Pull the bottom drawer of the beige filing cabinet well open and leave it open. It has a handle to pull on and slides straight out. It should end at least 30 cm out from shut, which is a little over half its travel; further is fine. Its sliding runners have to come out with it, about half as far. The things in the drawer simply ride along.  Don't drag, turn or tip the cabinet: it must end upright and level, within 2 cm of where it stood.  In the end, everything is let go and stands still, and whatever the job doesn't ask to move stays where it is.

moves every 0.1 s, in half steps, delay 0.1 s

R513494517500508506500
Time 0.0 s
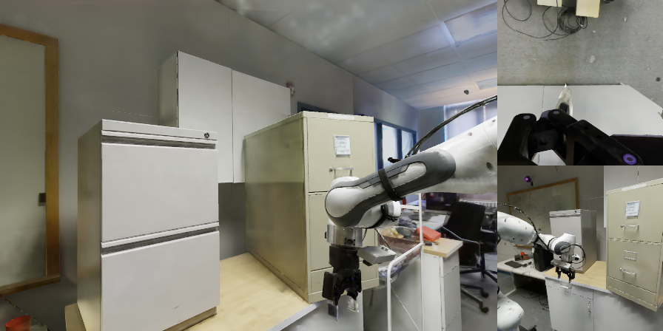C498 R554593403488598484426481436088e618496312

R528488534499518513500
R542480555498528522491
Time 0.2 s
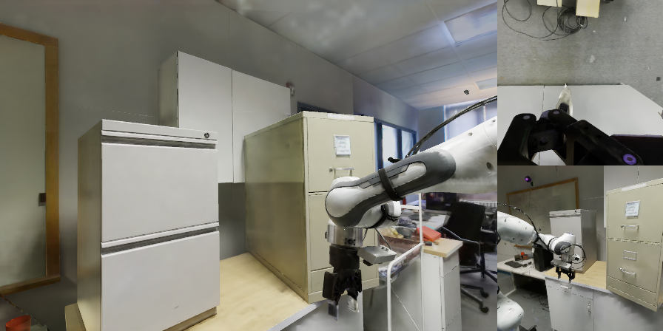C498 R555593404487598484424480438088e618496313

R552474570501534530491
R543474563502528527492
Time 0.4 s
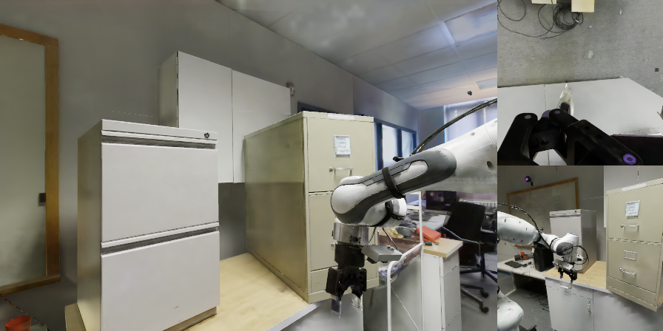C498 R559591409479597484420474445078e619496313

R543474563502528527494
R542472565502530527494
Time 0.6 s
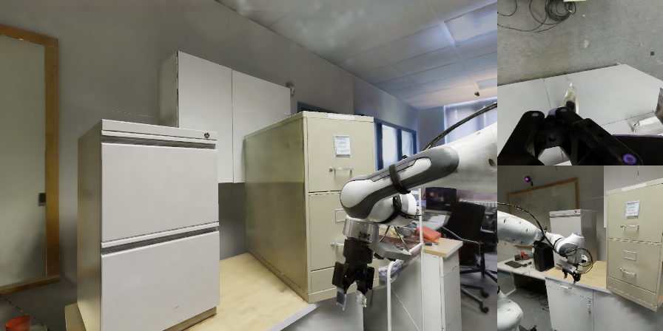C498 R563590413472595486418469452078e620496313

R535474557503526525494
R539474564501528525495
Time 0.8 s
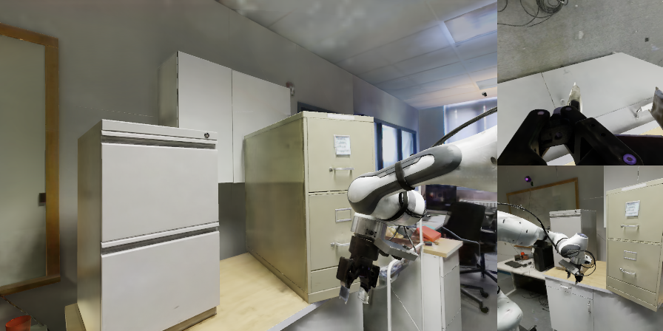C498 R567588417465593488417464458072e621496313

R542474572502530527495
R536478566502526523495
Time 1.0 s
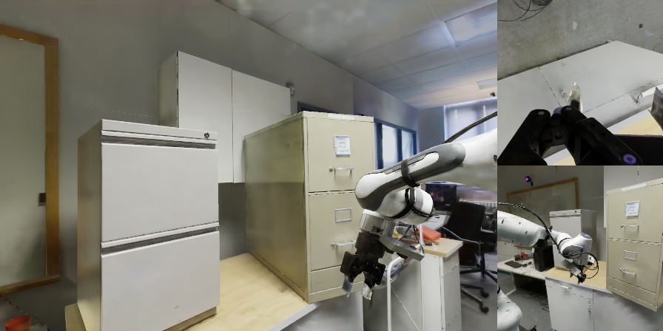C498 R569587420460591490416460463069e621496313

R542480572501528525494
R544478575502530527494
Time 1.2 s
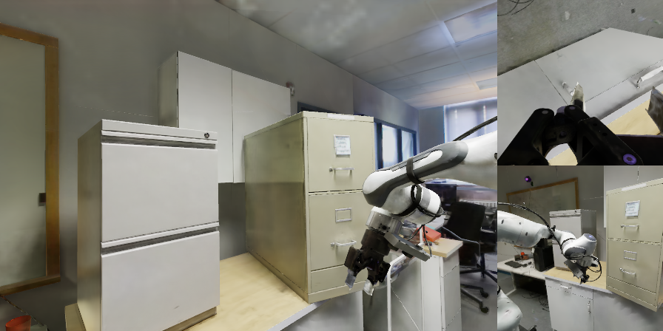C498 R573585426452588494417453471067e622496314

R539482569502526523494
R545482573502528523495
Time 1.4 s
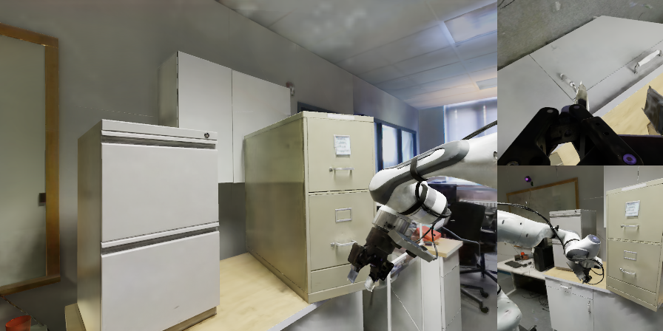C498 R577583430446584498418447478061e622496316

R545478579501532525495
R540480570502526521500
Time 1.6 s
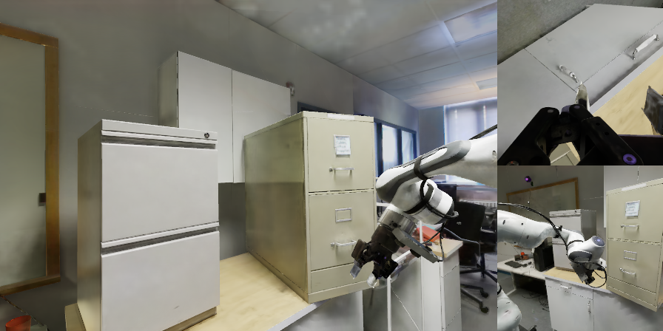C498 R580582435441581502420442484055e622496317

R546480575502528523494
R547480578500530523494
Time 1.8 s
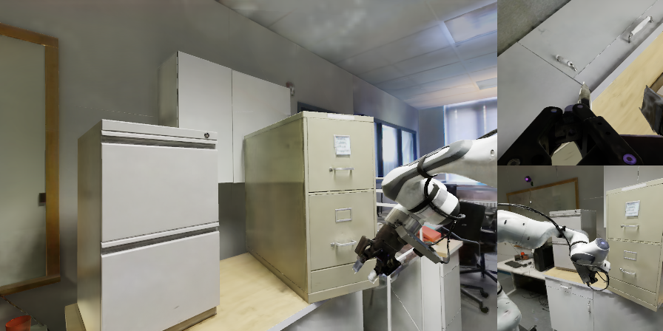C498 R582580438438578506422438489055e621496319

R542482570502526521495
R546482575502528521494
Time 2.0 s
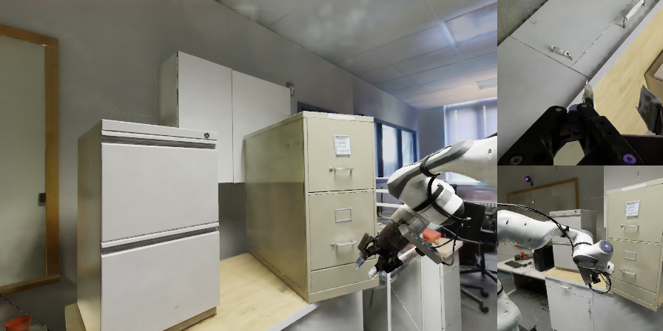C498 R586579444433573512426433497049e621496322

R547480578500530523494
R542482570502526521500
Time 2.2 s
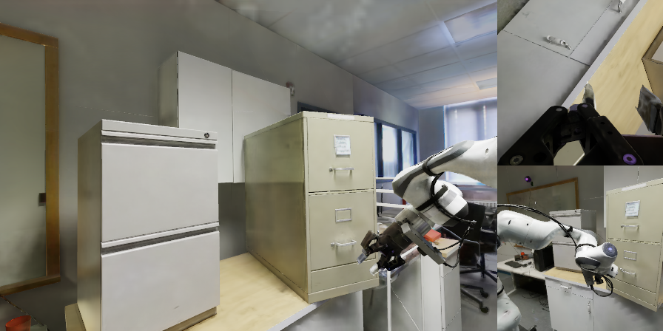C498 R589577449430569517430428502043e620496324

R546482575500528522500
R547480578500530523500
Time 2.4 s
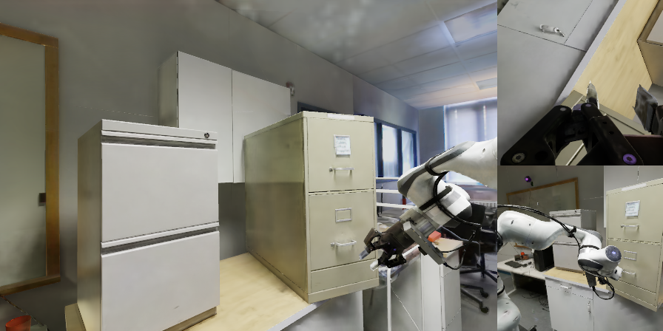C498 R592576453428566521434425506043e620496326

R541480568500524522500
R544480571500526523500
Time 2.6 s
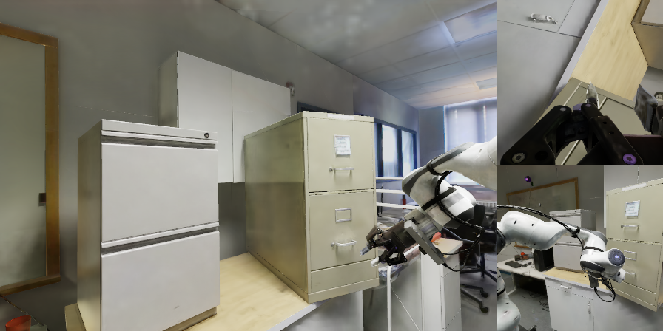C498 R596575459426560529441421513043e619497329

R546478577499528526500
R540482566500524522500
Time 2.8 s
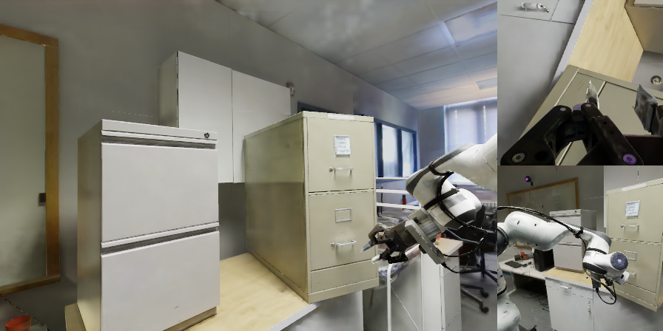C498 R599573464425556535447417517043e618497332

R542482572498524522500
R541480579499528526500
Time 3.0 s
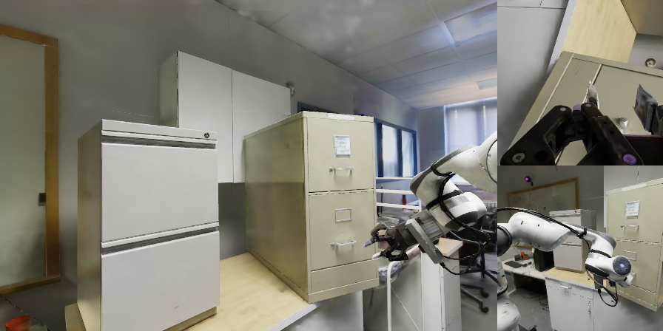C498 R602572467424552539451415520043e617497335

R535482568498524522500
R534484573496524523500
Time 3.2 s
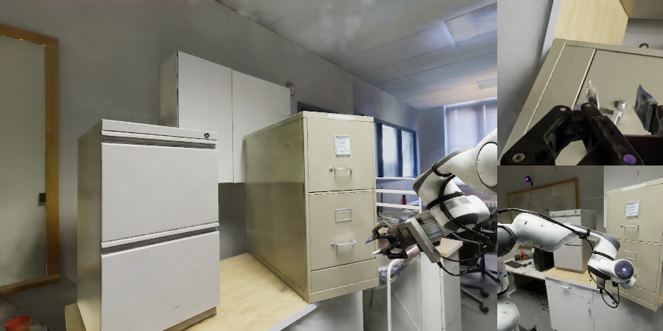C498 R605571473424548545458412523043e616498338

R532484571496524523500
R529482570496524523500
